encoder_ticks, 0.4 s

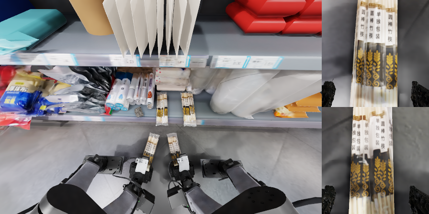R joints 113 118 30 -11 33 105, 18 -109 78, 56 9 -82, 18 -98 1, 82. L joints -116 118 32 -14 -34 -108, 5 110 79, 57 -10 -82, -21 -98 -2, 82. Camera 36 5 740, 50 2 -87, 3 -100 0
3333,3389,2390,1923,2426,3241,82,725,3394,2407,1887,1660,820,82

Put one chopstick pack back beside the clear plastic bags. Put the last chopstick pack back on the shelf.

3289,3466,2389,2044,2429,3176,94,765,3464,2389,2019,1648,885,94
